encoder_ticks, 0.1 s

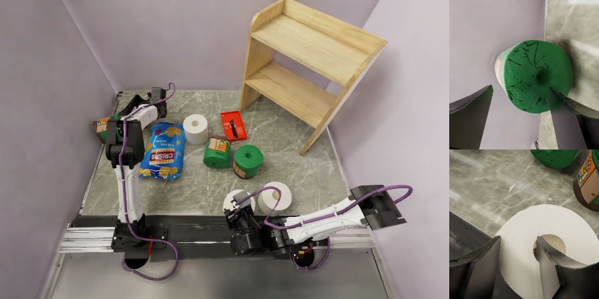R joints 100 70 29 -7 62 44, 89 -34 102, 81 47 -35, 50 -87 1, 42. L joints -4 135 104 -26 -65 30, 504 431 102, 30 88 -36, -3 -37 -93, 70. Camera -121 11 857, 52 -3 -86, -2 -100 2
3186,2843,2373,1971,2757,2549,42,1997,3583,3226,1751,1309,2390,70

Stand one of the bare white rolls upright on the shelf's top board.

3185,2848,2350,2002,2741,2547,0,1997,3583,3226,1751,1309,2390,69
